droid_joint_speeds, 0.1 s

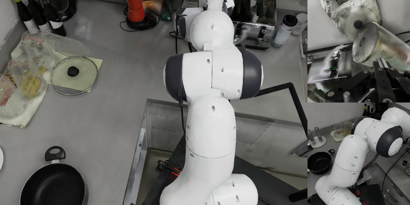R joints -49 30 -18 -99 1 152 20, 704 307 269, 42 6 -91, -11 99 1, 0. Camera -174 62 1142, 42 25 -87, 52 -85 0

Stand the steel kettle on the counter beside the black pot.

[-0.71, 0.04, 0.67, 0.05, 0.44, 0.09, -1.01, 0.54]
